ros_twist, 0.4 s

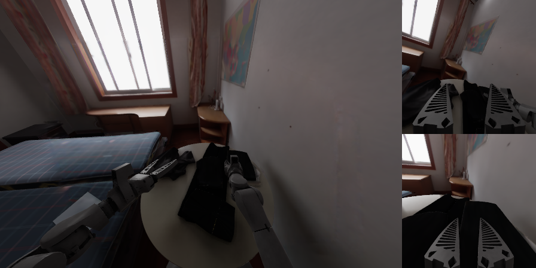R 617 -178 64, 87 -16 -46, -14 -99 8, 59. L 439 204 261, 87 -46 -14, -39 -84 37, 119. Base. Camera 49 25 668, 84 1 -54, 0 -100 -2

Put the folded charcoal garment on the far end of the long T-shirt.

right_twist: {linear: {x: -0.001, y: 0.008, z: -0.009}, angular: {x: 0.01, y: -0.01, z: 0.00}}
right_gripper: {position: 0.060}
left_twist: {linear: {x: 0.000, y: 0.000, z: 0.000}, angular: {x: 0.00, y: 0.00, z: 0.00}}
left_gripper: {position: 0.119}
cmd_vel: {linear: {x: 0.000, y: 0.000}, angular: {z: 0.000}}
